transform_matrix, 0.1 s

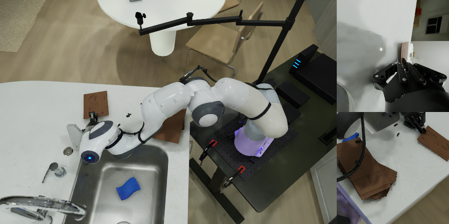R 599 -528 20, -33 -80 -50, -22 -45 86, 11. Camera 681 196 1039, -33 -44 -84, -81 59 1
matrix: 0.917 -0.219 -0.333 0.599 -0.398 -0.452 -0.798 -0.528 0.024 0.865 -0.502 0.020; gripper: 0.011

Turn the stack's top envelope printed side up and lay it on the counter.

matrix: 0.918 -0.215 -0.334 0.602 -0.397 -0.447 -0.802 -0.520 0.023 0.869 -0.495 0.023; gripper: 0.022
